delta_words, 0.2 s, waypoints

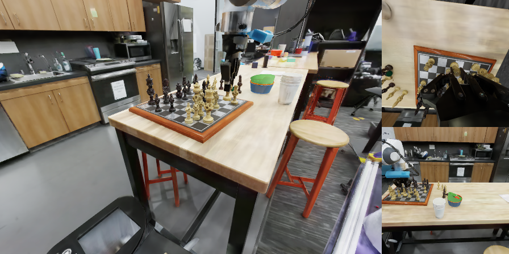R 130 160 572, -2 100 -1, -50 -2 -86, 25. Camera 273, -1 49 87, 100 2 0

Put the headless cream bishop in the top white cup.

R right 48 up 23 away 18 ccw 1 tipright 1 close 25
